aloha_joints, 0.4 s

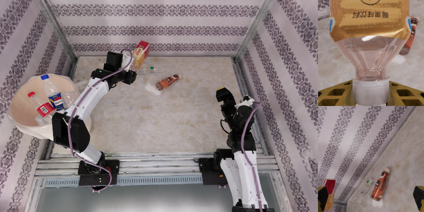R joints -1 25 29 -14 -5 60, 258 -297 263, 98 6 -18, -12 -50 -85, 93. L joints -19 90 81 -35 7 5, 416 144 234, 64 -33 -70, -45 -89 1, 28. Camera -181 25 950, 49 -3 -87, -3 -100 2
[-0.335, 1.575, 1.422, -0.616, 0.123, 0.084, 0.31, -0.026, 0.432, 0.509, -0.250, -0.095, 1.040, 1.00]

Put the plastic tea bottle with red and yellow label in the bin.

[-0.296, 1.291, 1.394, -0.821, -0.113, -0.136, 0.03, -0.026, 0.432, 0.509, -0.250, -0.095, 1.040, 1.00]
